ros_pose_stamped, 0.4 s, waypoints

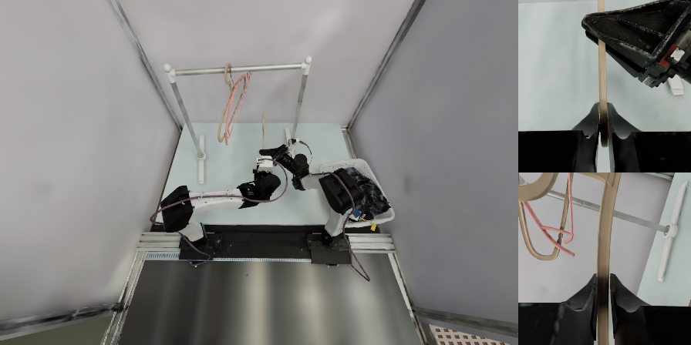R 372 8 230, 64 76 15, 25 -2 -97, 10. L 288 8 197, 97 -2 -25, -2 -100 -2, 7. Camera -168 16 950, 51 1 -86, 1 -100 -1
right_pose: {position: {x: 0.3717, y: 0.0085, z: 0.2301}, orientation: {x: -0.632, y: 0.159, z: -0.331, w: 0.682}}
right_gripper: {position: 0.0104}
left_pose: {position: {x: 0.2876, y: 0.0080, z: 0.1970}, orientation: {x: 0.791, y: -0.013, z: 0.612, w: 0.000}}
left_gripper: {position: 0.0069}

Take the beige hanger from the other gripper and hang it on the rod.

right_pose: {position: {x: 0.3717, y: 0.0086, z: 0.2298}, orientation: {x: -0.632, y: 0.159, z: -0.331, w: 0.682}}
right_gripper: {position: 0.0000}
left_pose: {position: {x: 0.2874, y: 0.0095, z: 0.1967}, orientation: {x: 0.790, y: -0.016, z: 0.613, w: -0.001}}
left_gripper: {position: 0.0316}
